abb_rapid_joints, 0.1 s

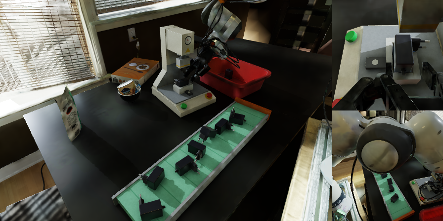R joints -32 55 -5 -80 53 107 47, 635 -241 107, 26 70 -67, 94 -35 0, 47. Camera 191 502 535, 51 -63 -59, -80 -60 -4
MoveAbsJ [-31.9,54.6,-4.8,-79.8,53.2,107.4,47.1], vmax, fine, tool0;
g_MoveTo 47.2;

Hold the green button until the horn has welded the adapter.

MoveAbsJ [-33.7,43.5,-7.5,-94.8,51.5,107.4,41.2], vmax, fine, tool0;
g_MoveTo 7.1;
